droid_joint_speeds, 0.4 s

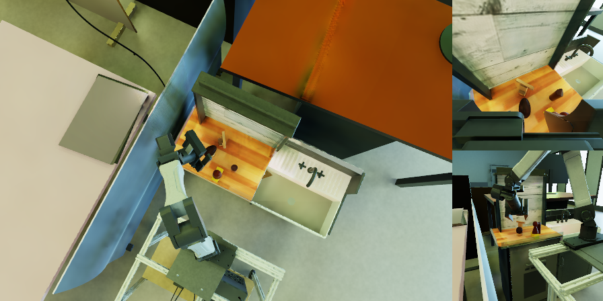R joints 47 109 66 -34 53 68, 323 184 109, 67 -45 -59, -50 -86 9, 74. Camera 196 27 1287, 14 7 -99, 44 -90 0

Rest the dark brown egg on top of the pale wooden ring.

[0.01, -0.01, 0.04, -0.05, 0.00, 0.00, 0.01]
